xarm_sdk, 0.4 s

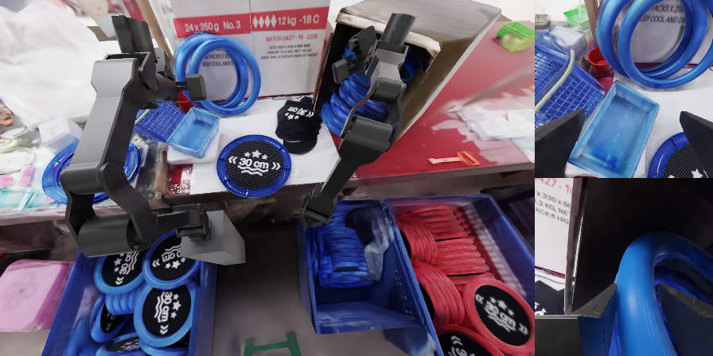R 471 -399 277, 91 -9 -39, 7 -93 37, 32. L 347 191 279, 76 1 -66, 1 -100 0, 86. Camera -151 -10 624, 47 -7 -88, -12 -99 1
right.set_servo_cartesian([470.6, -398.5, 277.3, 136.6, -57.1, 42.9])
right.set_gripper_position(316)
left.set_servo_cartesian([346.9, 190.6, 279.3, 180.0, -49.0, 0.9])
left.set_gripper_position(850)

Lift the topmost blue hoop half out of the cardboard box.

right.set_servo_cartesian([430.9, -344.9, 292.2, 136.5, -57.3, 42.9])
right.set_gripper_position(247)
left.set_servo_cartesian([346.8, 190.6, 279.3, 180.0, -49.1, 0.9])
